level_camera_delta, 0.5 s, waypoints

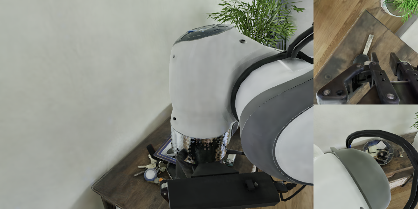R 47 375 251, -2 100 1, -100 -2 -5, 25. Camera 427, -4 45 89, 100 8 0

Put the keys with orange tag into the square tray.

R492486554500426497499
